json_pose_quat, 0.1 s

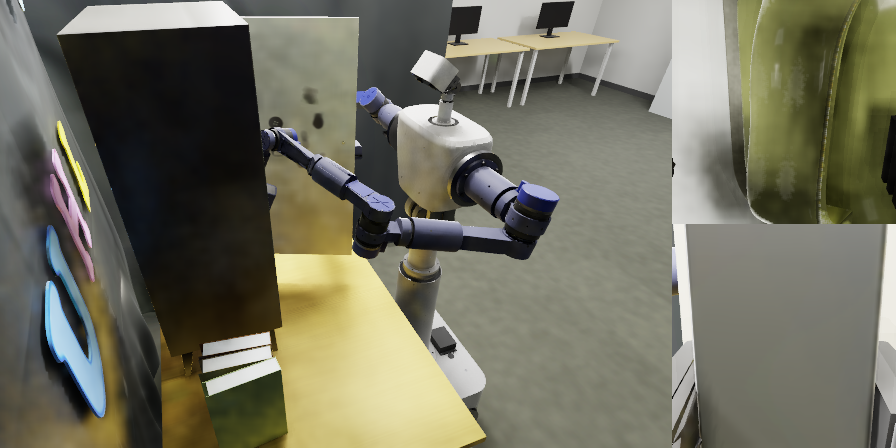R 270 -124 496, 21 96 16, 98 -21 0, 31. L 646 -10 406, 37 -17 -91, -89 22 -40, 48. Camera 707 1007 1071, -28 -78 -56, -94 34 0
{"right": {"position": [0.270, -0.124, 0.496], "rotation": [0.480, -0.503, -0.407, -0.593], "gripper": 0.031}, "left": {"position": [0.646, -0.010, 0.406], "rotation": [0.094, -0.598, 0.774, -0.185], "gripper": 0.048}}

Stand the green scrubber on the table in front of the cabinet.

{"right": {"gripper": 0.000}, "left": {"position": [0.648, -0.011, 0.402], "gripper": 0.046}}
